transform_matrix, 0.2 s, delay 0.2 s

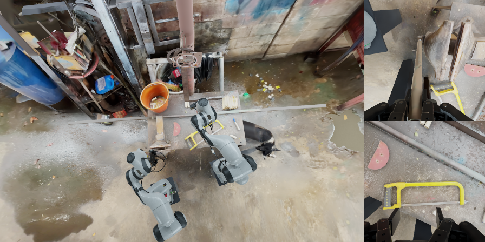R 428 -245 360, 1 -1 -100, 18 -98 1, 60. L 241 211 343, -3 -33 -94, 98 -18 3, 19. Camera 4 -6 1889, 29 -5 -96, -34 -94 -6
right matrix: 0.983 0.182 0.005 0.428 0.182 -0.983 -0.008 -0.245 0.004 0.009 -1.000 0.360; gripper: 0.060
left matrix: 0.181 0.983 -0.028 0.241 0.926 -0.180 -0.331 0.211 -0.331 0.033 -0.943 0.343; gripper: 0.019

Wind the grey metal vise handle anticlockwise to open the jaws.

right matrix: 0.983 0.182 0.005 0.428 0.182 -0.983 -0.008 -0.245 0.003 0.009 -1.000 0.360
left matrix: 0.137 0.985 -0.105 0.262 0.851 -0.172 -0.497 0.291 -0.507 -0.021 -0.862 0.335; gripper: 0.000
